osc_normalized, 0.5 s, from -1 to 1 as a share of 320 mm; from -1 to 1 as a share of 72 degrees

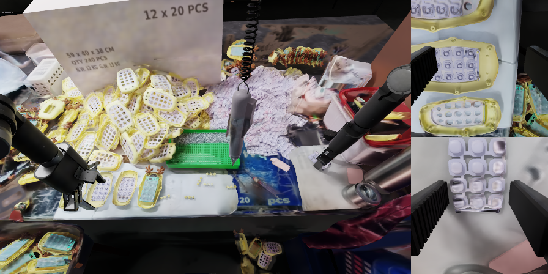R 574 -396 15, 0 0 -100, 59 -81 0, 54. L 430 311 58, -8 -2 -100, -100 0 8, 73. Camera 262 -34 597, 57 5 -82, 4 -100 -4

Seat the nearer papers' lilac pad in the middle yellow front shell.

[0.001, -0.001, -0.001, 0.002, -0.003, -0.002, -0.26, 0.000, 0.000, 0.000, 0.000, 0.000, 0.000, -1.00]
